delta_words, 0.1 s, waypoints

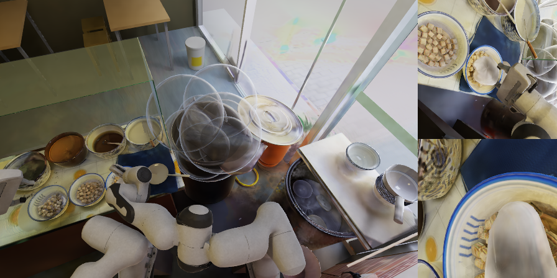R -441 1092 490, -60 75 29, 69 67 -28, 76. L -685 806 300, 58 74 34, 57 -67 49, 76. Camera 1219, 1 83 56, 100 -1 0

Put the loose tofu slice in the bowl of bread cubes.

R right 28 up 9 near 18 tipnear 2 cw 1 tipleft 1 open 2 L left 1 tipaway 0 open 1
